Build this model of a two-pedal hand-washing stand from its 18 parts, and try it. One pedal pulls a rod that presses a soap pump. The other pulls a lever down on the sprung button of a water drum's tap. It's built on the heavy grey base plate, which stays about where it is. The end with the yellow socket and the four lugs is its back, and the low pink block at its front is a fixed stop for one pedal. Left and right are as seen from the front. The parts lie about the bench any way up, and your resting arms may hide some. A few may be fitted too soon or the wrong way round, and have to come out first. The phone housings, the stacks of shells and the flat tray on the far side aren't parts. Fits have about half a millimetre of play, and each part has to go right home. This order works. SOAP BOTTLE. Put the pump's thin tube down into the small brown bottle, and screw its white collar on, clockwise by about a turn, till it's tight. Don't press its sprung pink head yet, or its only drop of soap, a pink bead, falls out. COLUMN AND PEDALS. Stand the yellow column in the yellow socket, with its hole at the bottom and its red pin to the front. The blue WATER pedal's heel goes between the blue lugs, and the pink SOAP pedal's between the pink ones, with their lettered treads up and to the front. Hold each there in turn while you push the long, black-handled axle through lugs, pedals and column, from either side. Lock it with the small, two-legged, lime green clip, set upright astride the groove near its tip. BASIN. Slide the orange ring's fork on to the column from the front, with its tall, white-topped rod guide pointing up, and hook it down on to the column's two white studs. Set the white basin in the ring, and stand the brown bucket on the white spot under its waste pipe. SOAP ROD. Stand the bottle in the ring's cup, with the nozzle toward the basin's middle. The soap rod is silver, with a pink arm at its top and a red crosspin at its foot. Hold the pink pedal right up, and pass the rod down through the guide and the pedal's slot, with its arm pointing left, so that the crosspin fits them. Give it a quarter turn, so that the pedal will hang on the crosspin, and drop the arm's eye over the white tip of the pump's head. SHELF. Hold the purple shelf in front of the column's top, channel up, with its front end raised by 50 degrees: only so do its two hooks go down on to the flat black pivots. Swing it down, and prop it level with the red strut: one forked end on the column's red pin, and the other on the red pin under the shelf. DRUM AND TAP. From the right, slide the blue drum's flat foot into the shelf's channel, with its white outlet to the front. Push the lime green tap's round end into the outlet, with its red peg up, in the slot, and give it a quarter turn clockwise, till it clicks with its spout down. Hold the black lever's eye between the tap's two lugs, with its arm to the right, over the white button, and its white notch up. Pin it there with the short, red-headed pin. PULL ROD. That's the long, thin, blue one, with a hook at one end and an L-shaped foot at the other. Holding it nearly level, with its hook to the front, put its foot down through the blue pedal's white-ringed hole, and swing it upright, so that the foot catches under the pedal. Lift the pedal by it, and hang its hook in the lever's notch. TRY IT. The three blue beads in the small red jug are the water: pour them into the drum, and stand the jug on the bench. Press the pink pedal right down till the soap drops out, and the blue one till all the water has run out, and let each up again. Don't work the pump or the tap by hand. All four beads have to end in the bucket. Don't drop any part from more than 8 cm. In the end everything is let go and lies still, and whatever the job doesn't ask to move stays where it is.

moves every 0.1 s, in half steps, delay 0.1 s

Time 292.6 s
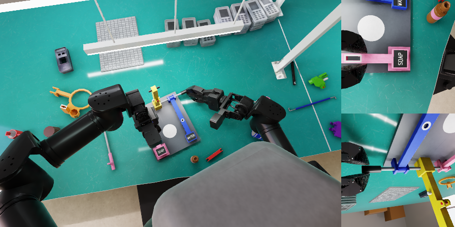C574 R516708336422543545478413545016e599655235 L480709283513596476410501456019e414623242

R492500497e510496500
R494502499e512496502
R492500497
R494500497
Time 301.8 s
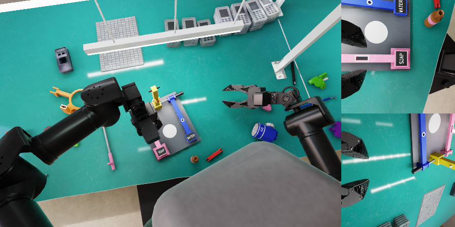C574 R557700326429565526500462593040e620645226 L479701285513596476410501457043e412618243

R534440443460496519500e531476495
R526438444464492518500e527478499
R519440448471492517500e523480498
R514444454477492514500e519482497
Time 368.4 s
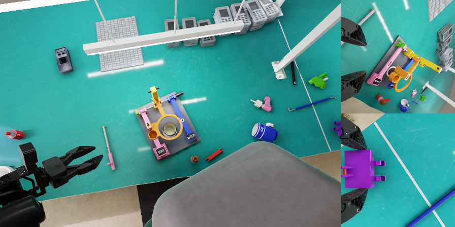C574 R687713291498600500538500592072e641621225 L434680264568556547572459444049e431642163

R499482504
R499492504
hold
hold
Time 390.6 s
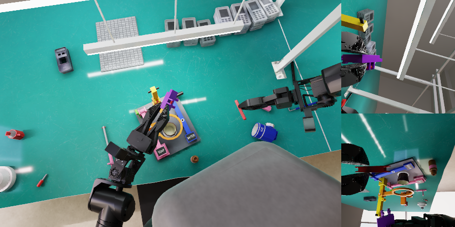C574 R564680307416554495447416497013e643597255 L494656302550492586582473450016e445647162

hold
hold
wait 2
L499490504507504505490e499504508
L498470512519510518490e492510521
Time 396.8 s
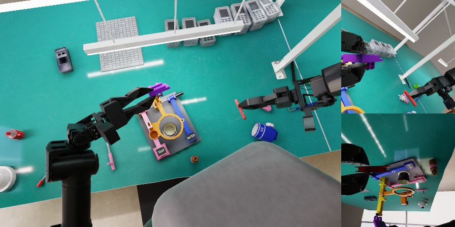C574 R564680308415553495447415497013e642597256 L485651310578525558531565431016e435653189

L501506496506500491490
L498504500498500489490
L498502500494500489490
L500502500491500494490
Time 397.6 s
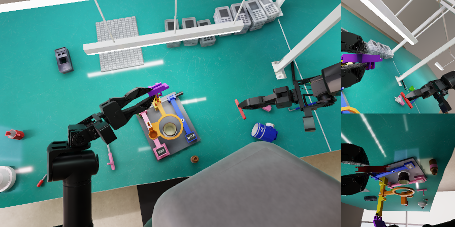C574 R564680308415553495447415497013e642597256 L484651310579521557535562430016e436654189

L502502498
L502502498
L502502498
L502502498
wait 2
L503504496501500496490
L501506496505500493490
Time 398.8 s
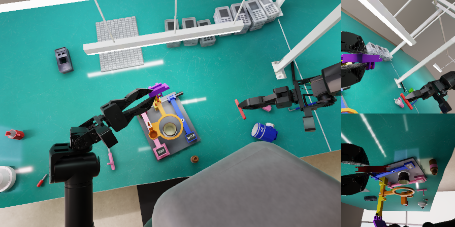C574 R564680308415553495447415497013e642597256 L485651310579519559537562431016e436654187

L502494498494502509490
L502496498500502510490
L502496498506502511490
L502498498509502506490
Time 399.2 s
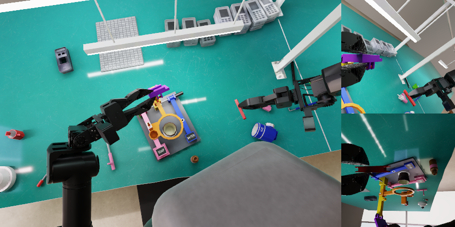C574 R564680308415553495447415497013e642597256 L485652310578525558534561428016e435653188

L500498500512502500490
L498504500509500495490
L498504502506498491490
L498500502500498488490
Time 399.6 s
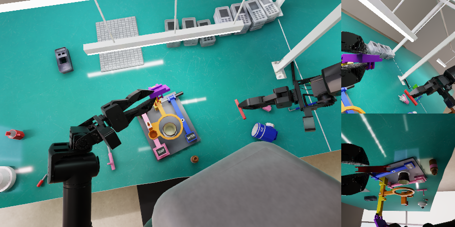C574 R564680308415553495447415497013e642597256 L485652309578522558531567433016e435653187

L498498502496500489490
L498496502491500494490
L500494500488500498490
L502492500497500504490
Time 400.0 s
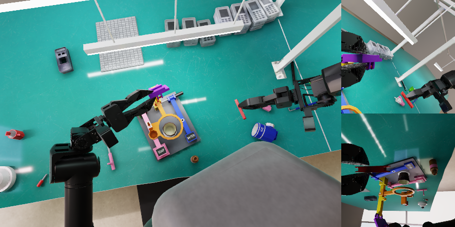C574 R564680308415553495447415497013e642597256 L485652310579519558537562430016e436654187

L502496498505502509490
L502496498505502507490
L502494500
L502494500
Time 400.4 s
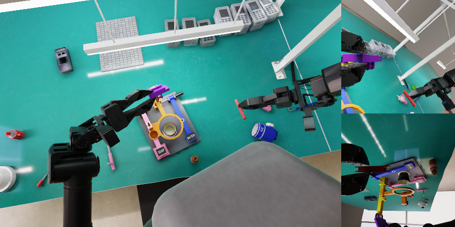C574 R564680308415553495447415497013e642597256 L485653309578522558534563430016e435653187

L500494500
L500494500
L500494500
L502494500
L502494500
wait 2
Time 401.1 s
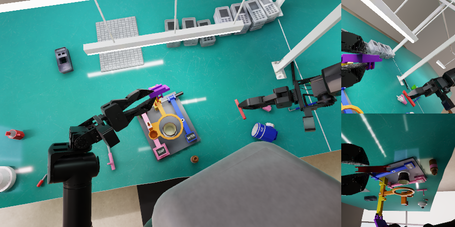C574 R564680308415553495447415497013e642597256 L485652309578522558534564431016e435653187

hold
L498504500503500494490
L498508500504500490490
L496512501502500490490
L498512502501500494490
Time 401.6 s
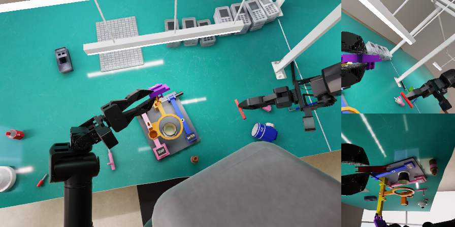C574 R564680308415553495447415497013e642597256 L485652309580517558536564432016e436654187

L500508500494500497490
L500500498490500498490
L500496498491500505490
L501498496494502509490
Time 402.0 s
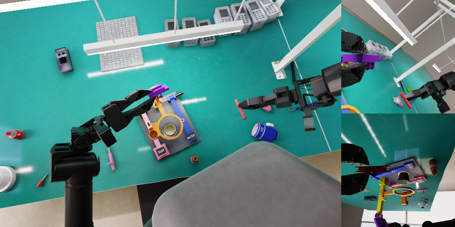C574 R564680308415553495447415497013e642597256 L484653310579518558537561430016e436654187

L501498496500502512490
L501500496504502511490
L500502498509502506490
L500504500512500502490
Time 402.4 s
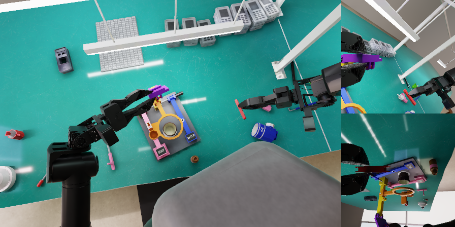C574 R564680308415553495447415497013e642597256 L484653309579523557532564430016e434653188

L500506502509500495490
L500508502504500490490
L500506502498498489490
L502500500496498489490
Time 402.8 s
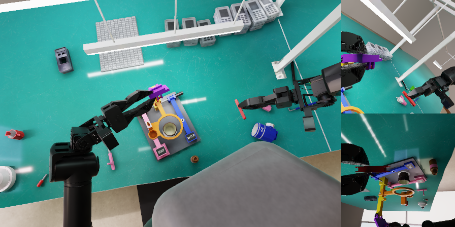C574 R564680308415553495447415497013e642597256 L485653309580517558534566434016e435653187

L500498498491500494490
L501498496488500498490
L503500496495500505490
L500502498503502509490
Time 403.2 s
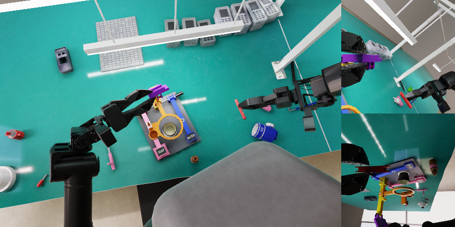C574 R564680308415553495447415497013e642597256 L484653310579518558537562430016e436654187

L500502498503502505490
hold
hold
hold
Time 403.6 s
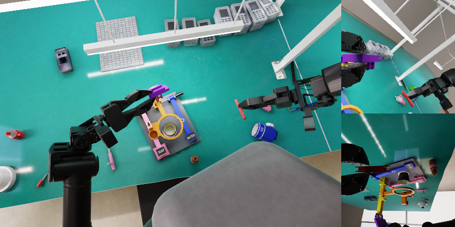C574 R564680308415553495447415497013e642597256 L484652309580519558535564431016e435653187

L500506500
L500508500
L500510500
L500510500
L500510500
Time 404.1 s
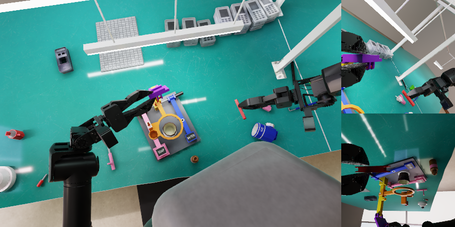C574 R564680308415553495447415497013e642597256 L484653309580519557534564431016e435653188

L500508500
hold
hold
hold
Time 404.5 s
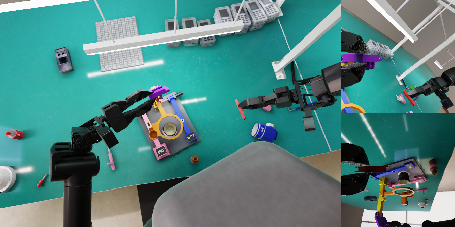C574 R564680308415553495447415497013e642597256 L485654309580519557534564431016e435653187

L502504498507500505490
L503504494515500509490
L503506492517500507490
L501508494515500507490
L501508496511500506490
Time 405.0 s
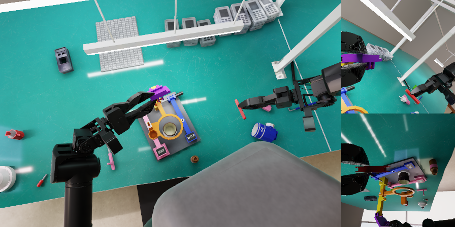C574 R564680308415553495447415497013e642597256 L485655308579517559530572438016e435653187

L501506496509500506490
L501506496511500506490
L501506496511498506490
L499506496511498506490
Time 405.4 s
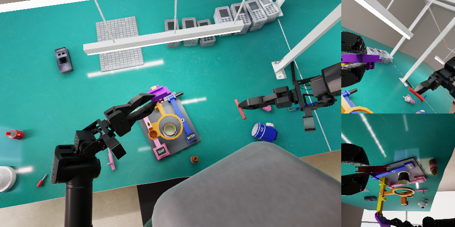C574 R564680308415553495447415497013e642597256 L486656307578516560527579444016e436653186

L499506496511500506490
L498504498508500503490
L498504500508500503490
L498504498511500504490
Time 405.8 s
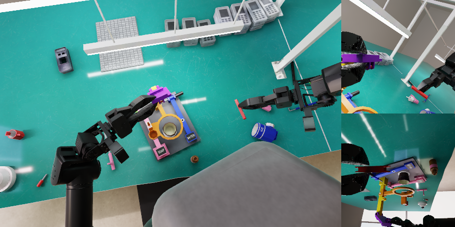C574 R564680308415553495447415497013e642597256 L486657307578515561524583450016e436653185

L498506498513500506490
L498506498511498506490
L498504500508498503490
hold
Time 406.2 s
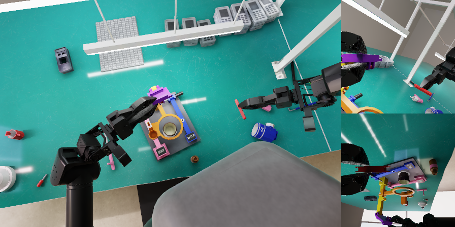C574 R564680308415553495447415497013e642597256 L487658306577512563520588457016e437654185

hold
hold
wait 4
R494500501e500502500
R479502504497504504490e495510505
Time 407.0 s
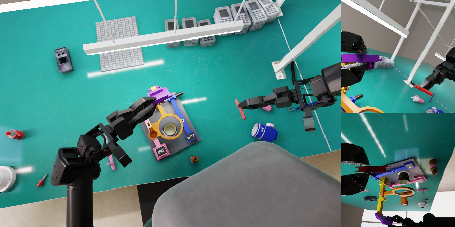C574 R564680308416553495447415497013e642598256 L486659306577512563520589458016e437654185

R460504507490506508490e487520514
R441510510486508510490e479532525
R424512515482510509490e472540532
R410508517478510512490e463548536
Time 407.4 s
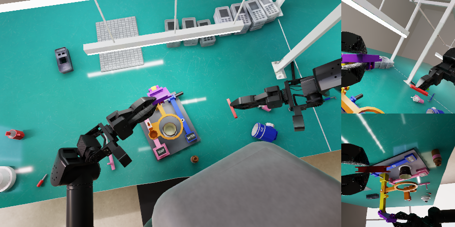C574 R555681309412548496452413507013e639602259 L486659306577512563520589458016e437654185

R402508514473510514490e455552539
R393506508469508513490e448554540
R388504505467506513490e440554540
R384496502467504513490e434552539
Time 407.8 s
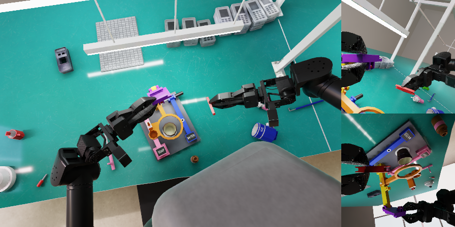C574 R533682312408538493461412528012e630613267 L486659306577512563520589458016e437654185

R387494497468500511490e431550535
R390490491468498511490e427546532
R395484488468496511490e428542528
R403482485470494509490e429536524
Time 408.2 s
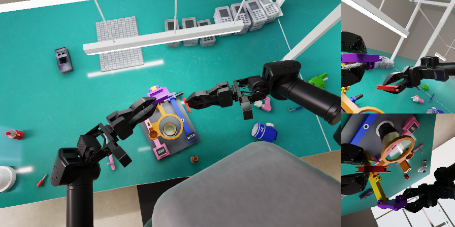C574 R510680311405528485468419549012e616623273 L486659306577512563520589458016e437654185

R413482487474494510490e434530519
R427482485478494508490e443522514
R441484488483496505490e456516511
R457486491487496504490e468510507
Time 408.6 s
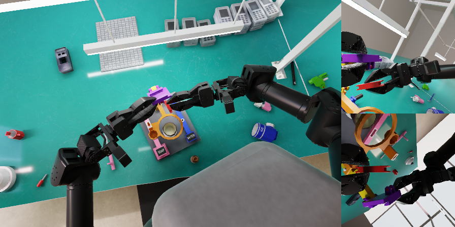C574 R493676307404518477471427562013e603629277 L486659306577512563520589458016e437654185

R476494496493498503490e477506504
R492498499e491502503
hold
hold
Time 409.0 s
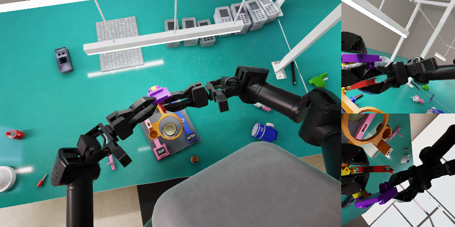C574 R489675306404515475472430565013e599630278 L486659306577512563520589458016e437654185

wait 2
R499504506
R497508508500498498490
R497508506
R497504506
